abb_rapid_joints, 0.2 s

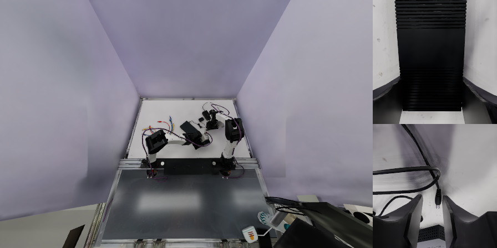R joints 10 110 72 -51 0 96, 336 -204 16, 2 1 -100, -100 -9 -2, 24. L joints -66 108 61 -4 3 3, 177 -97 19, 21 -59 -78, -94 -34 0, 65. Camera -171 11 954, 52 0 -86, -1 -100 -1
T_ROB_R: MoveAbsJ [10.2,109.9,71.7,-50.9,0.0,95.7], vmax, fine, tool0;
T_ROB_R: g_MoveTo 23.7;
T_ROB_L: MoveAbsJ [-65.6,108.2,61.4,-4.4,3.0,3.3], vmax, fine, tool0;
T_ROB_L: g_MoveTo 65.2;

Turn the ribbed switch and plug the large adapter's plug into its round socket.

T_ROB_R: MoveAbsJ [10.3,110.2,70.8,-50.6,0.1,95.5], vmax, fine, tool0;
T_ROB_R: g_MoveTo 24.1;
T_ROB_L: MoveAbsJ [-64.8,107.6,59.2,-0.2,5.9,5.6], vmax, fine, tool0;
T_ROB_L: g_MoveTo 50.2;
